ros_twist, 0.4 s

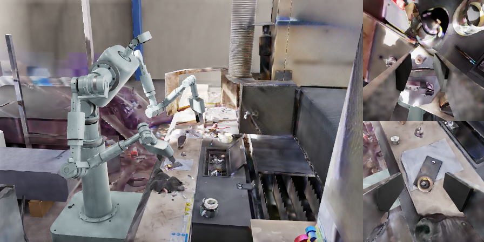R 331 -238 59, 27 54 -79, 90 -44 1, 73. L 479 302 84, 18 11 -98, 54 -84 0, 40. Camera 573 -1774 844, -10 93 -34, 99 11 0

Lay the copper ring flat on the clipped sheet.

right_twist: {linear: {x: 0.012, y: 0.013, z: -0.057}, angular: {x: 0.00, y: -0.01, z: 0.02}}
right_gripper: {position: 0.061}
left_twist: {linear: {x: 0.000, y: 0.000, z: 0.000}, angular: {x: 0.00, y: 0.00, z: 0.00}}
left_gripper: {position: 0.039}
